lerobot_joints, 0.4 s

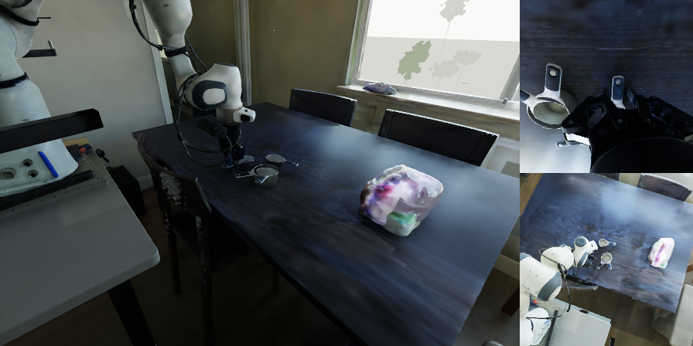R joints -22 41 6 -124 -14 164 -3, 518 -134 28, -1 0 -100, 1 100 0, 49. Camera 51 -855 482, 55 66 -50, 77 -64 -1
{"j1.pos": -22.5, "j2.pos": 40.9, "j3.pos": 6.3, "j4.pos": -123.8, "j5.pos": -14.3, "j6.pos": 163.9, "j7.pos": -3.4, "grip.pos": 56}

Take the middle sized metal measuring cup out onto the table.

{"j1.pos": -23.0, "j2.pos": 36.8, "j3.pos": 6.9, "j4.pos": -126.7, "j5.pos": -14.8, "j6.pos": 162.3, "j7.pos": -5.2, "grip.pos": 57}
